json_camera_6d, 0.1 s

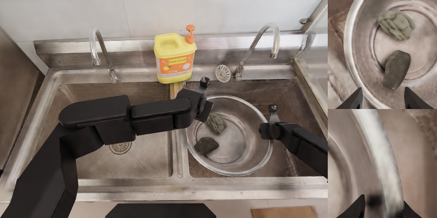R 450 96 791, 8 10 99, 100 -5 -8, 31. L 130 16 659, 32 24 92, 87 31 -39, 42. Camera 836, -2 -50 -87
{"right": {"position": [0.450, 0.096, 0.791], "rotation": [-0.043, -0.994, 0.100, 0.996, -0.051, -0.077], "gripper": 0.031}, "left": {"position": [0.130, 0.016, 0.659], "rotation": [0.381, -0.918, 0.112, 0.867, 0.313, -0.387], "gripper": 0.042}}

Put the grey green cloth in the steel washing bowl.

{"right": {"position": [0.463, 0.114, 0.793], "rotation": [-0.020, -0.993, 0.114, 0.998, -0.026, -0.050], "gripper": 0.026}, "left": {"position": [0.124, 0.012, 0.666], "rotation": [0.257, -0.947, 0.192, 0.922, 0.180, -0.344], "gripper": 0.031}}
